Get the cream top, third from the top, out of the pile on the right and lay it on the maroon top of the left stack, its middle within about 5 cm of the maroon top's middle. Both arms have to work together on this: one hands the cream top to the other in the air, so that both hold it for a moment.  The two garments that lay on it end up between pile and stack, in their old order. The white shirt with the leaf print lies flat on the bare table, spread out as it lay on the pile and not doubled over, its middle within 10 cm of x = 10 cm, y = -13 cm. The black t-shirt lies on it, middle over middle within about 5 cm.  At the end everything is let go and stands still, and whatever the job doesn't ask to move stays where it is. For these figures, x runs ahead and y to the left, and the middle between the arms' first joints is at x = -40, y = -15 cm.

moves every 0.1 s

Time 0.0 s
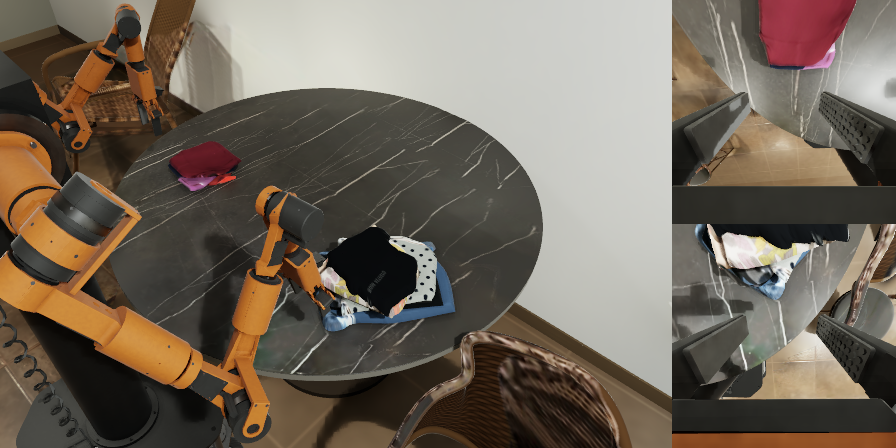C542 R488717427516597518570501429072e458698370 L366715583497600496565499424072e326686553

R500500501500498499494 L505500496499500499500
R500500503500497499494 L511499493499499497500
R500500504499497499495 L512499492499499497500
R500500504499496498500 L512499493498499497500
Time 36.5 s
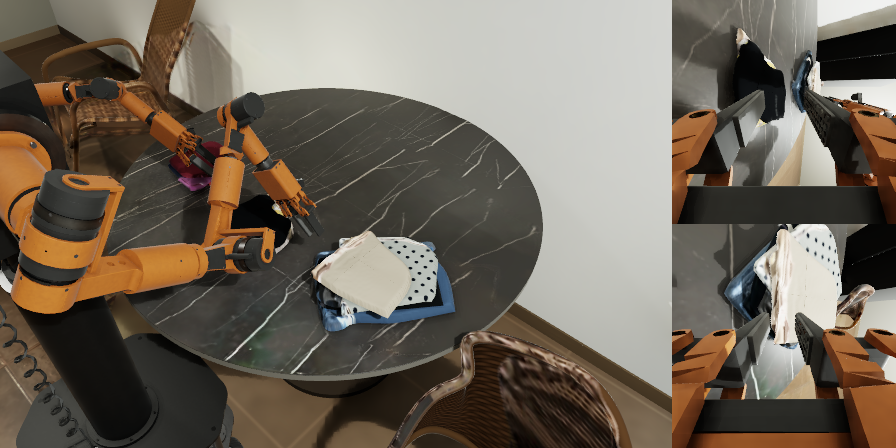C542 R487719483553583481564446445029e445683429 L417720546578549462541413471044e275684568

R500500500501501500500 L500497501
R501500500 L500497501
R501500500500501500500 L500498501
L499498501
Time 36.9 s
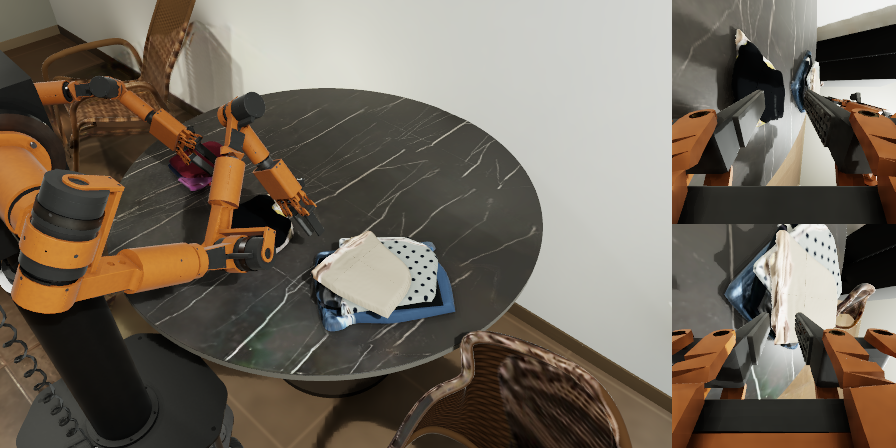C542 R487719483553583481564447444029e446682429 L417719546578549462541413471044e275683568

L499497501499499501500e499495506
R501500501500501500500 L500498501e500494506
L500498501
L500498501
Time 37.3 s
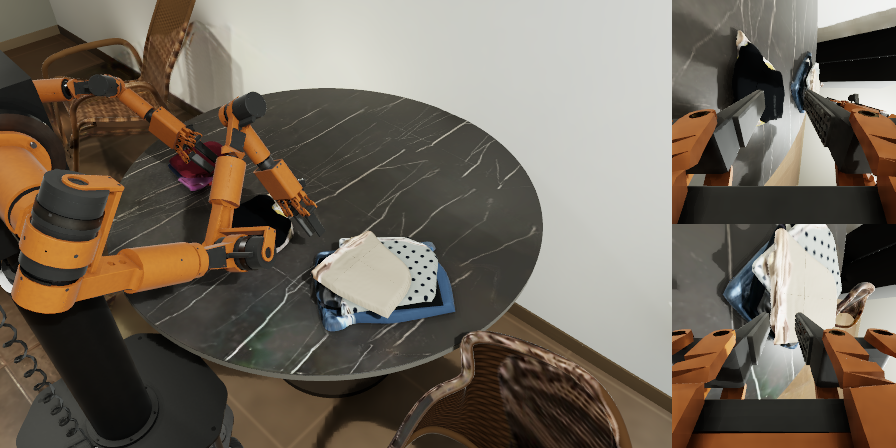C542 R488719483553583480563446444029e446682429 L417718547578550462542413472044e275682570

hold
hold
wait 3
R502506499
R504511499500501500500
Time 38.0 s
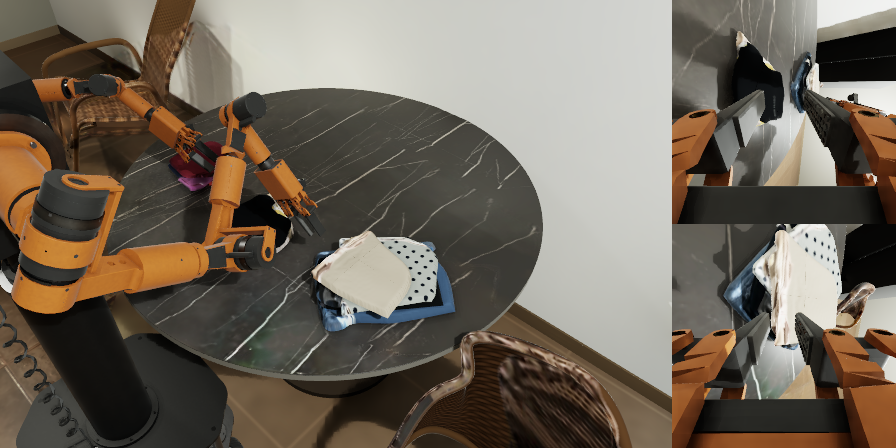C542 R488720483553583480563447444029e446682429 L417718547578550463542413472044e275682570

R506513499
R506513499
R505512498
R505512498
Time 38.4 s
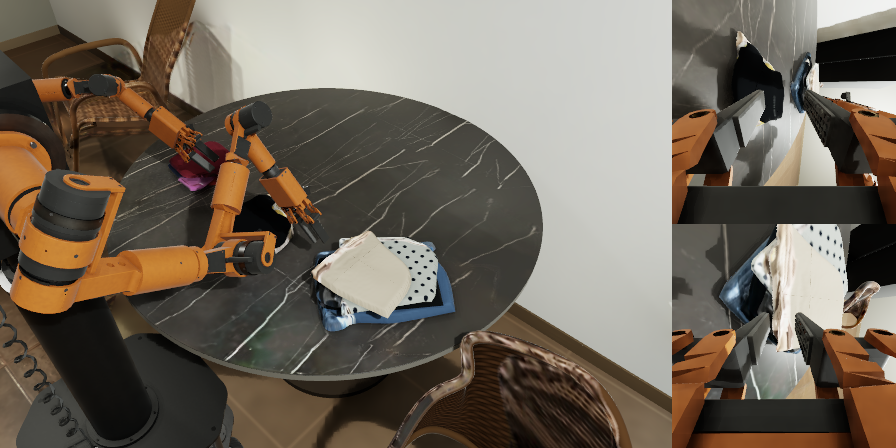C542 R490726483553583480563446443029e445684428 L417718547578550463542413472044e275682570

R505513499500501500500
R505513499
R505513499
R505512498
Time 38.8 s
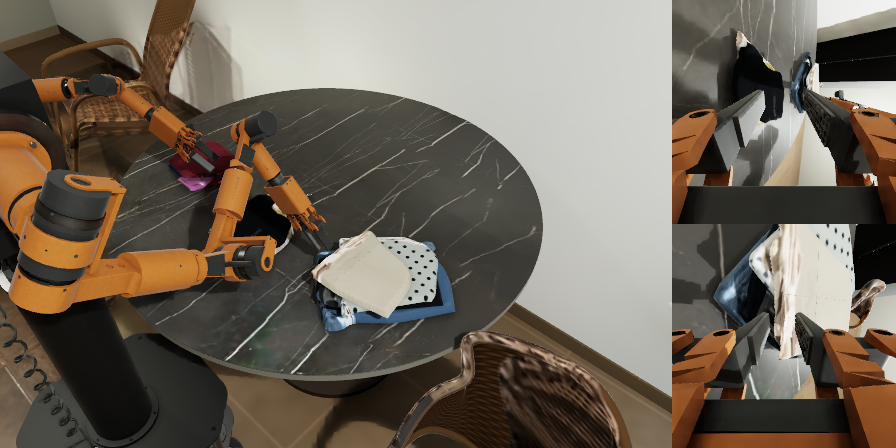C542 R493731482552583480562446443029e446685426 L417718547578550463542413472044e275682570

R505511498
R505510499e506500497
R503507499e506499498
R503506498
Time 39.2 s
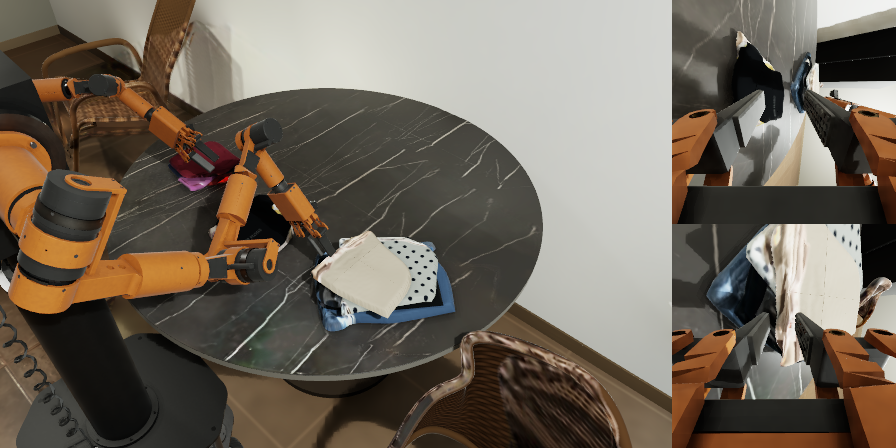C542 R494735482552583479562447443029e447686425 L417718547578550463542413472044e275682570

R504506499
R504506499
R503505499
R502503499500501500471
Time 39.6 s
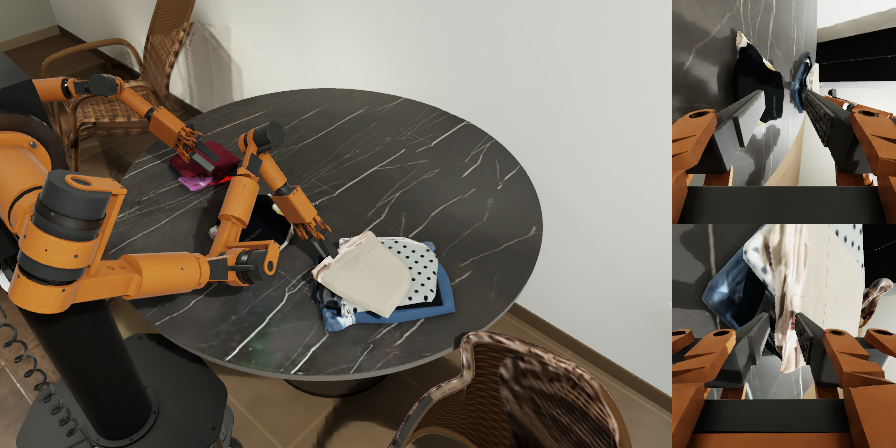C542 R496737481552583479562447442024e447686424 L417718547578550463542413472044e275682570

R500501499500501500471
R500500500500500500482
R500500500500500500492
R500500500500500500492
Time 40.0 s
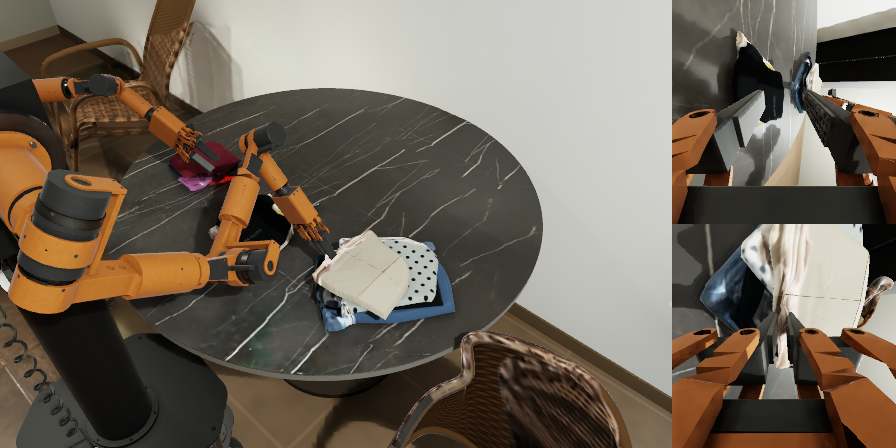C542 R496737481552583479561447442009e447686424 L417718547578550463542413472044e275682570

R500500500500500500492
R500494500
R500488500
R500487500
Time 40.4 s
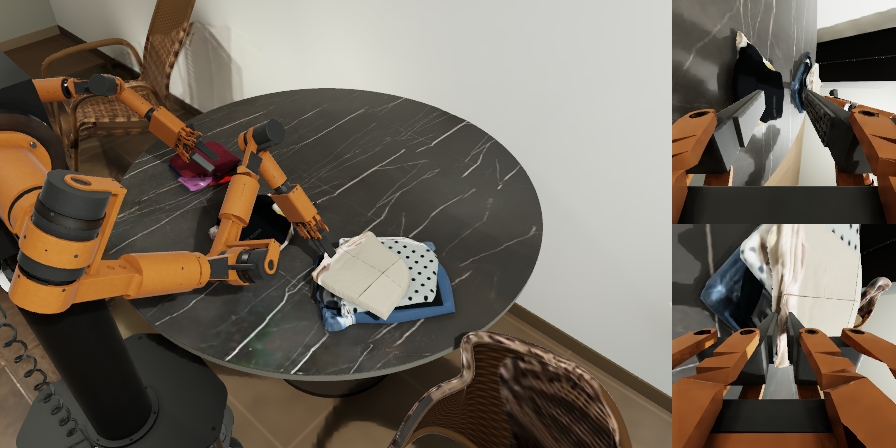C542 R496736481552583479562446442009e448685424 L417718547578550463542413472044e275682570

R500486500
R500491500
R500497500
hold
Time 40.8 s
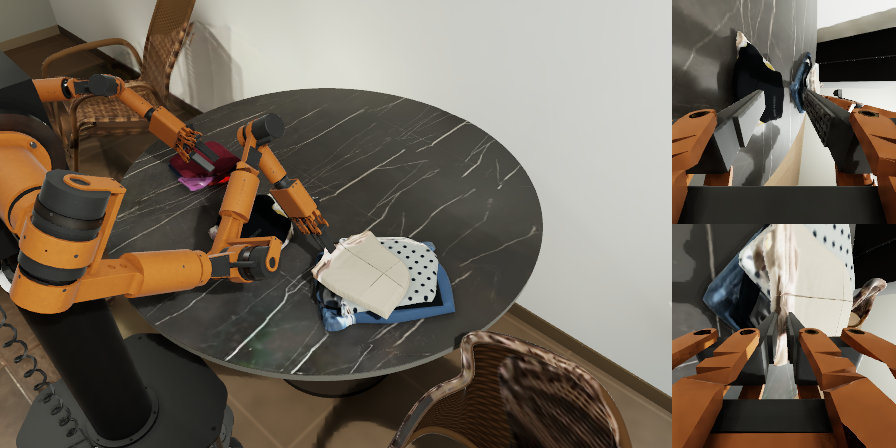C542 R495732481552583479561446442009e448684425 L417718547578550463542413472044e275682570

hold
hold
R503495498499500499492
R505490496498500498492
R506488496497500497492
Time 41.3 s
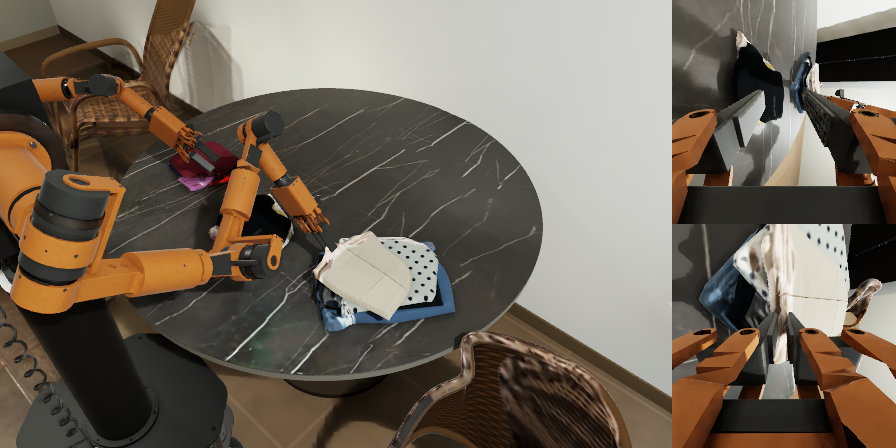C542 R497729480553582477561445443009e449684426 L417718547578550463542413472044e275682570

R506487496497500497492
R506487496497500497492
R506488496497500497492
R504491498
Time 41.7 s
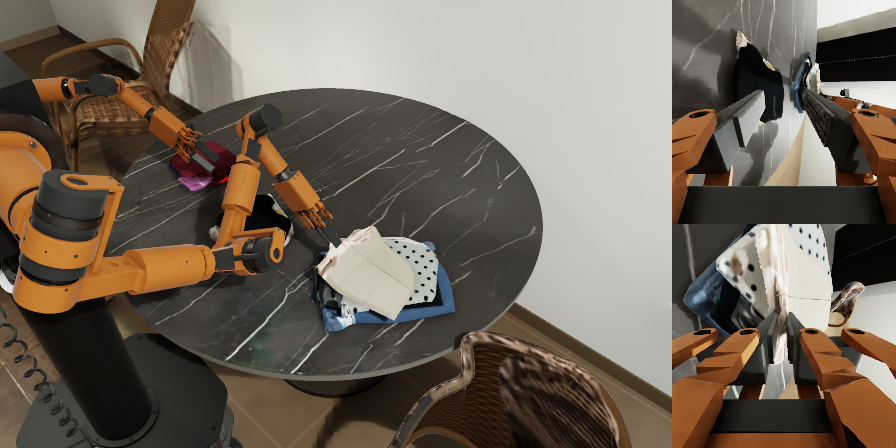C542 R499725478556578474558440445009e451682427 L417718547578550463542413472044e275682570

R504490498499500498492
R504488496498500498492
R505487496498500498492
R505487496498500497492
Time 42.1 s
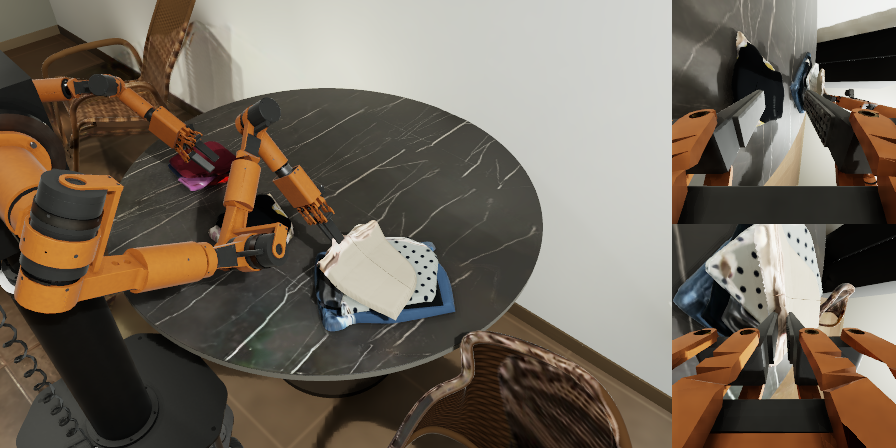C542 R501719477559576472557437447009e453680428 L417718547578550463542413472044e275682570

R505487496498500497492
R505487496498500498492
R503491497
R504491497498500498492e497500502
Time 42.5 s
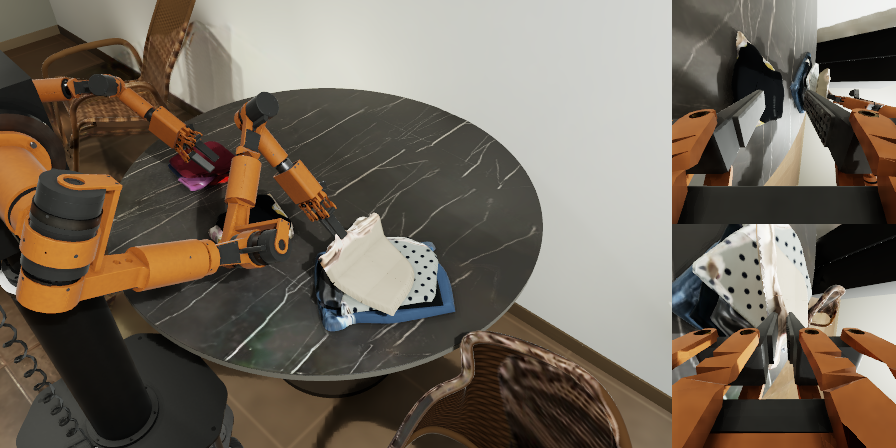C542 R502715476561574470555434449009e454679428 L417718547578550463542413472044e275682570

R505489495498500497492e497500502
R505488495498500497492
R506488495498500498492
R506488495498500498492
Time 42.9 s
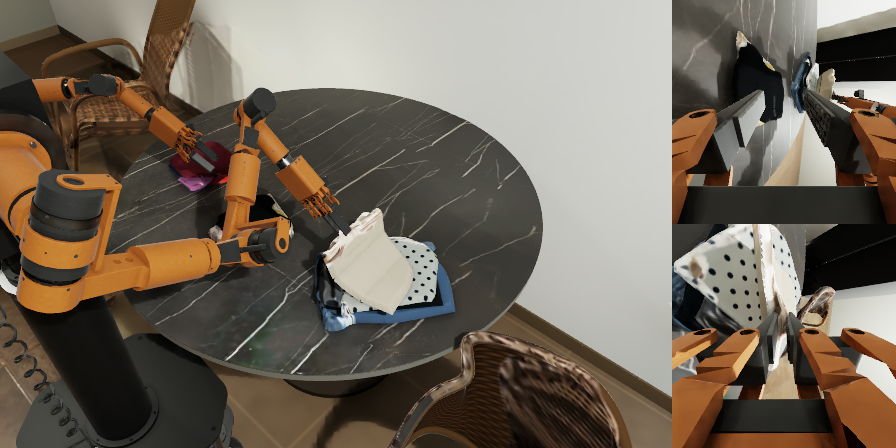C542 R504710474563570468553430452009e454678429 L417718547578550463542413472044e275682570

R506488495498500497492
R504491496
R504492496498500498492
R506490494497500498492e497500501
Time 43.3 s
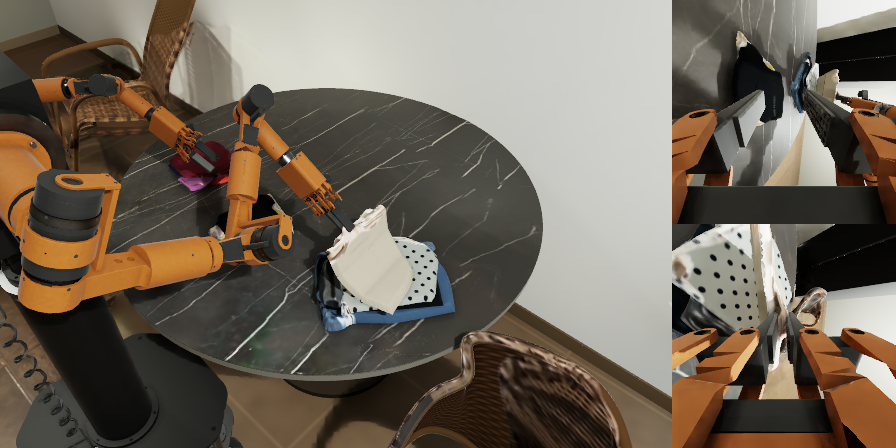C542 R507705471566567465550426455009e456677429 L417718547578550463542413472044e275682570

R507489494498501497492e497501501
R506489495498501497492
R506489494498500498492
R507488494498500497492
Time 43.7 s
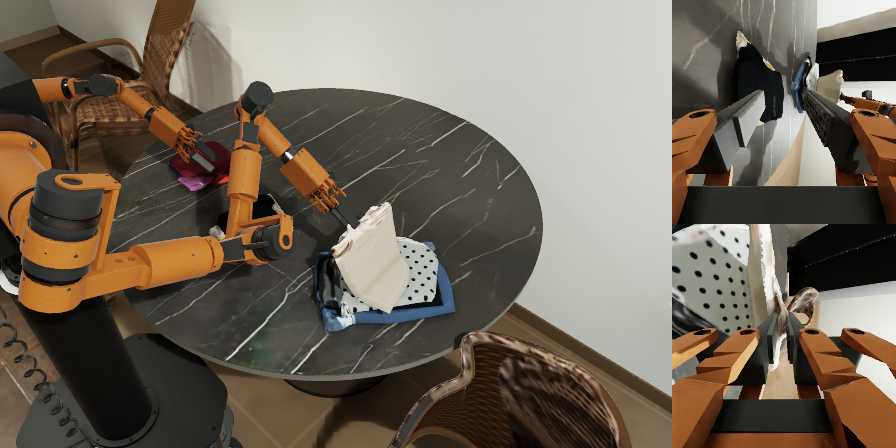C542 R510701469568563463547423457009e457677429 L417718547578550463542413472044e275682570

R505491495
R505492495498500498492
R507490494497500497492e497502500
R507489494498500497492e496503500
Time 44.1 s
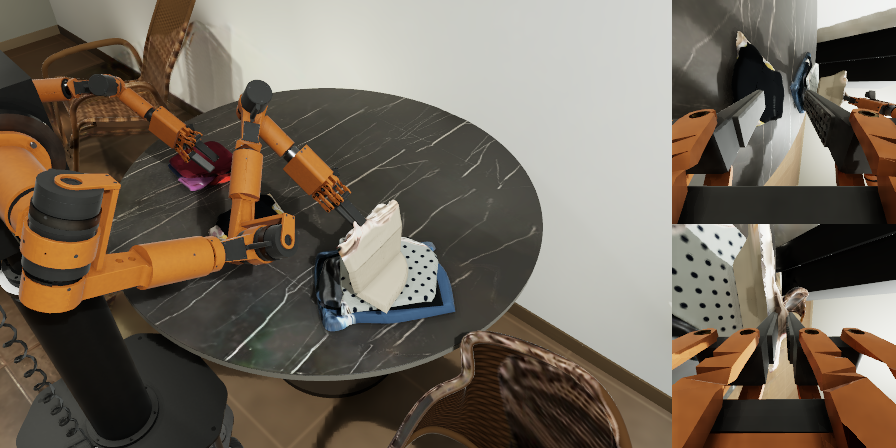C542 R513696466571559460544420459009e458677428 L417718547578550463542413472044e275682570

R506489494498500497492
R507489494497500497492
R507489494498500497492
R505492495
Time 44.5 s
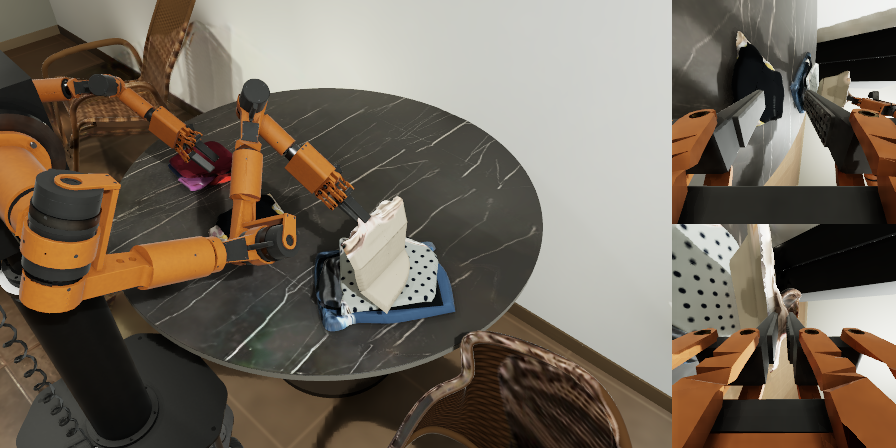C542 R515692464573555459541417462009e459676428 L417718547578550463542413472044e275682570

R504492496498500499492e496502501
R505489496498500498492e495501503
R504487496499501498492
R504487495498501498492
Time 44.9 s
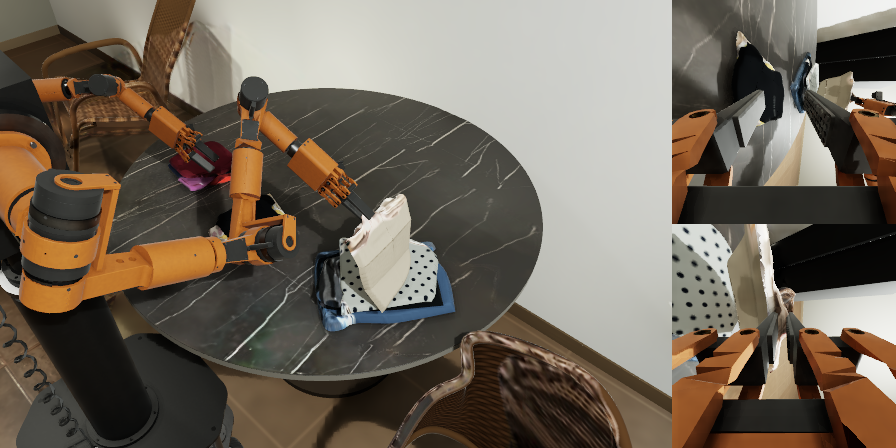C542 R517687462574552457539415464009e459676428 L417718547578550463542413472044e275682570

R505487496498500498492
R505487496498500498492
R504491497e494503501
R502496498e492505501
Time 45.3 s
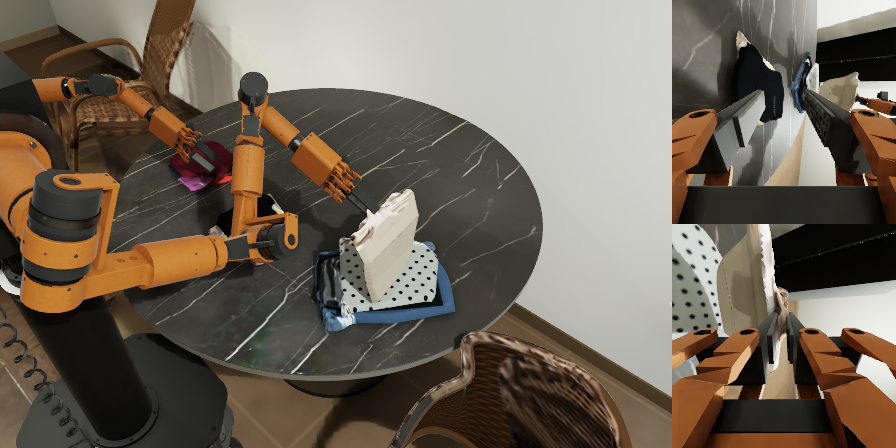C542 R519683460575549456537413466009e459675428 L417718547578550463542413472044e275682570

hold
hold
hold
hold
R497498505500497499492 L502497501499499501508
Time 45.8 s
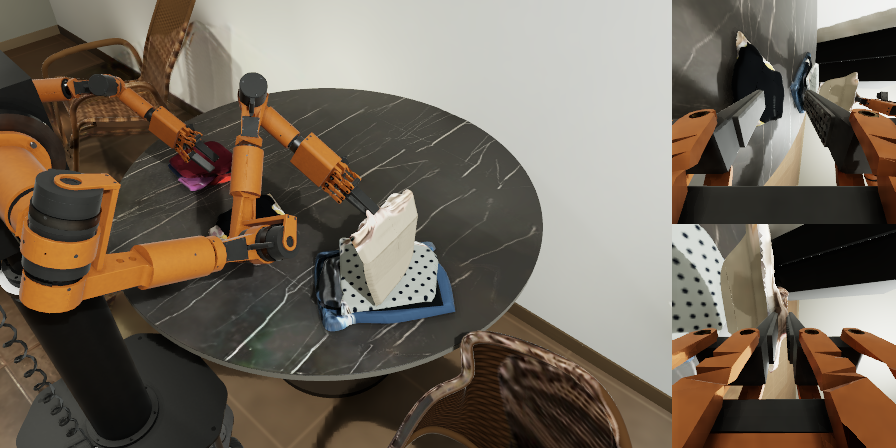C542 R519683460575549456537413466009e458676428 L417718547578550463542414473045e275682570

R494495510500495499492 L503494502498497501508
R493495511500495500492 L503493503498497501506
R493495511500495500492 L504494503498497501500
R493494511500494500492e489504503 L504494503498497501500
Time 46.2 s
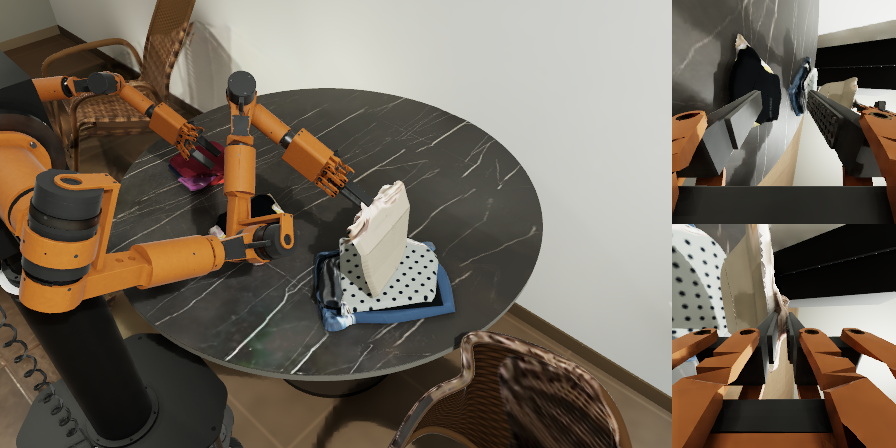C542 R516680465579549462539413470009e457676429 L418715548579550465545414478050e276682570

R494494511500494500492e488504503 L503493503498497501500
R494496509500496500492 L503494502499497501500
R494497510500496500492 L503495502499497501508
R493498512500495500492 L503494503498497501509
